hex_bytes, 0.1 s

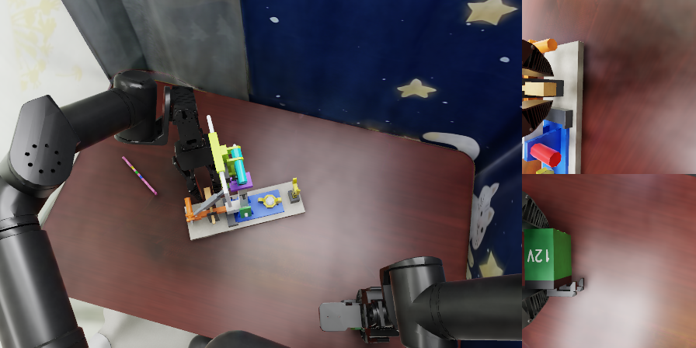R 227 946 29, -1 100 0, -4 0 100, 54. L -124 900 298, 13 86 -49, 97 0 25, 26. Camera 969, 0 93 36, 100 0 0

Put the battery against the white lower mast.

800800800800800800DC0800800800800800800B80
